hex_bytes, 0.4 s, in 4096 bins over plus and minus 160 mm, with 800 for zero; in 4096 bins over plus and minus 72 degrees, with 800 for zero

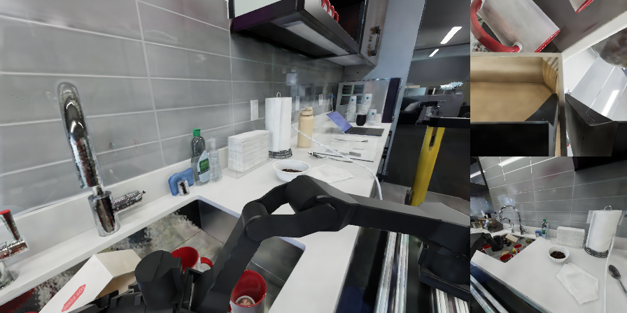R -301 361 222, -100 7 -2, -3 -65 -76, 3. Camera 349, -1 31 95, 100 4 0

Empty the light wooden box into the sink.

3F28474EC9858BC933FFF
